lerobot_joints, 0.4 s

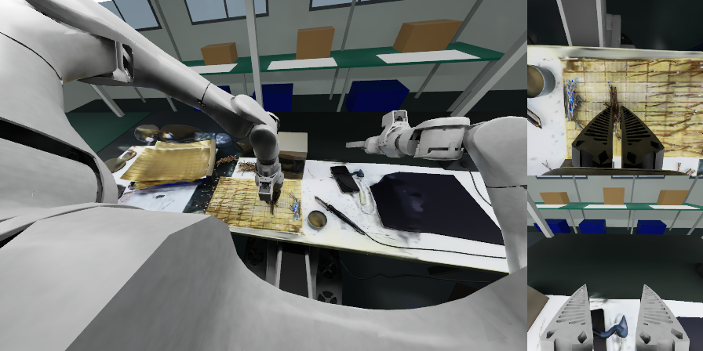R joints -64 -39 2 -126 89 -67 -56, 459 -275 132, 76 1 -65, 2 -100 0, 119. L joints -43 38 137 -127 8 -5 -54, 202 106 24, 0 0 -100, -2 100 0, 17. Base. Head 11 49. Camera -122 37 569, 64 17 -75, 16 -98 -9
{"right_j1.pos": -63.8, "right_j2.pos": -38.9, "right_j3.pos": 2.4, "right_j4.pos": -125.9, "right_j5.pos": 88.8, "right_j6.pos": -67.1, "right_j7.pos": -56.2, "right_grip.pos": 99, "left_j1.pos": -42.7, "left_j2.pos": 37.7, "left_j3.pos": 136.6, "left_j4.pos": -126.9, "left_j5.pos": 7.9, "left_j6.pos": -4.7, "left_j7.pos": -53.9, "left_grip.pos": 14, "forward.pos": 0.0, "left.pos": 0.0, "turn_left.pos": 0.0, "pan.pos": 10.9, "tilt.pos": 49.4}

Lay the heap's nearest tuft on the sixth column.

{"right_j1.pos": -63.8, "right_j2.pos": -38.9, "right_j3.pos": 2.4, "right_j4.pos": -125.9, "right_j5.pos": 88.8, "right_j6.pos": -67.1, "right_j7.pos": -56.2, "right_grip.pos": 100, "left_j1.pos": -44.3, "left_j2.pos": 38.4, "left_j3.pos": 136.1, "left_j4.pos": -127.6, "left_j5.pos": 6.9, "left_j6.pos": -5.4, "left_j7.pos": -54.8, "left_grip.pos": 27, "forward.pos": -0.1, "left.pos": 0.1, "turn_left.pos": 0.0, "pan.pos": 10.9, "tilt.pos": 49.3}
